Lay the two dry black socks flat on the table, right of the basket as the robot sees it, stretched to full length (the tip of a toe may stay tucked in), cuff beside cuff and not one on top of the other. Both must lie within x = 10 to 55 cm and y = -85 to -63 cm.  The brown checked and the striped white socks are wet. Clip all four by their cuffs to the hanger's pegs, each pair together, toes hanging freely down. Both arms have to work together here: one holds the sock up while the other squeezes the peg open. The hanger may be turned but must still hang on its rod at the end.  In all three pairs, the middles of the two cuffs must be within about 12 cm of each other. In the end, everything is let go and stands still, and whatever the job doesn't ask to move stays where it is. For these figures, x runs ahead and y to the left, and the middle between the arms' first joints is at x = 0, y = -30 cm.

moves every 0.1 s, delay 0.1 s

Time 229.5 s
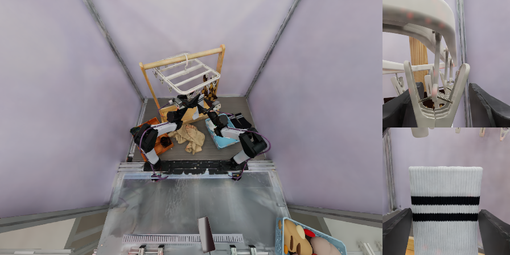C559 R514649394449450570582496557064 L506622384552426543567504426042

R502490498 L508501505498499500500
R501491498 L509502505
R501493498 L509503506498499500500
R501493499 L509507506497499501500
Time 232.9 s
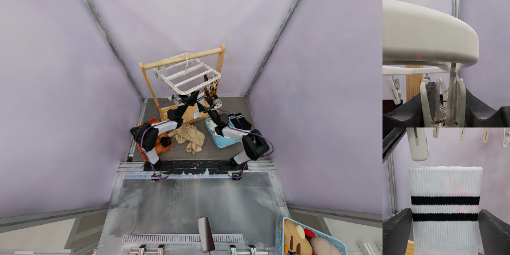C559 R514644394448450570582496558064 L507620386551425543562498422018

L502501499
L502501500
L502501500
L502501500
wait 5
R497501502
R495501504
R495501504
R496499503
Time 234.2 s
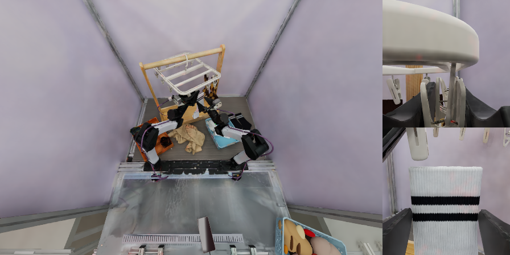C559 R513645395448451570582496558064 L507620386551425542562498422018

R498497501
R499496500
R499496500
R499496500
R499497500
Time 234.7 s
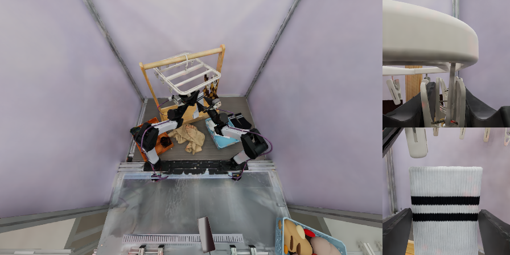C559 R513645395448450570582496558064 L507620386552425542562499422018

hold
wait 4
R499497499
R498495498
R498492498
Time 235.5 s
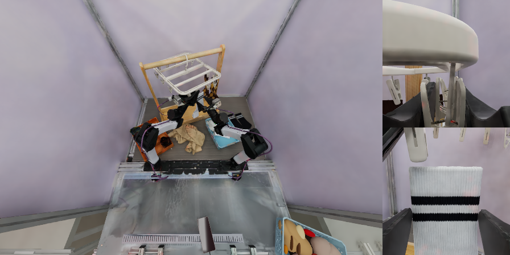C559 R513644395448450569582496558064 L507620386552425542562499422018

R498491498
R500492499
R500493499
R501491498
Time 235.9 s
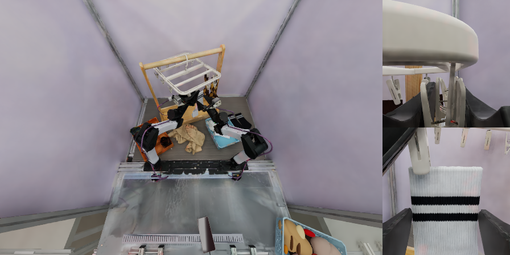C559 R512642395448449569581496558064 L507620386552425542562499422018

R501490498
R501490497
R501494497
R501498497
